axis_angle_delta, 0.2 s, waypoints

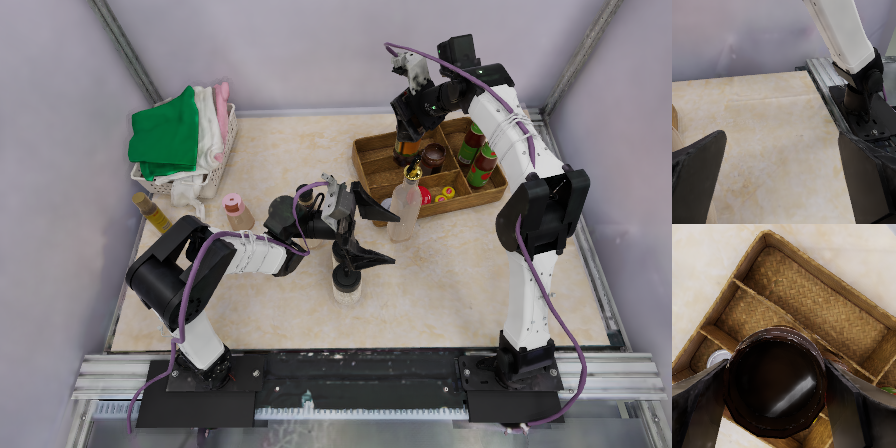R 511 -124 205, 45 52 -73, 74 -67 -2, 67. L 217 -59 219, -17 -97 17, -99 17 1, 88. Camera -110 22 860, 49 3 -87, 0 -100 -4

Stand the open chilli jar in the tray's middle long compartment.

right position: 0.0 -0.1 -1.4; rotation: -0.43 0.45 -0.78 0.5; gripper: 4.7
left position: 0.0 0.0 0.0; rotation: -0.60 -0.80 0.00 0.1; gripper: 8.8
